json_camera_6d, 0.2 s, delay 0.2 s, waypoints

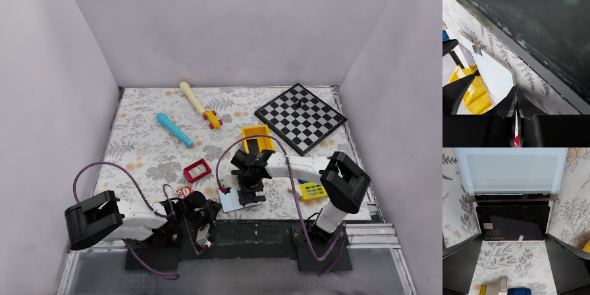R 120 173 975, -21 55 81, -23 -83 51, 84. L -7 235 962, 74 25 63, -66 47 58, 0. Camera 953, -1 -53 -85
{"right": {"position": [0.120, 0.173, 0.975], "rotation": [-0.949, 0.078, -0.305, -0.232, -0.829, 0.508], "gripper": 0.084}, "left": {"position": [-0.007, 0.235, 0.962], "rotation": [0.153, 0.844, -0.514, -0.659, 0.475, 0.583], "gripper": 0.000}}

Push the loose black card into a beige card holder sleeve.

{"right": {"position": [0.118, 0.176, 0.979], "rotation": [-0.948, 0.074, -0.310, -0.230, -0.833, 0.504], "gripper": 0.079}, "left": {"position": [-0.009, 0.237, 0.963], "rotation": [0.150, 0.840, -0.521, -0.658, 0.478, 0.581], "gripper": 0.000}}
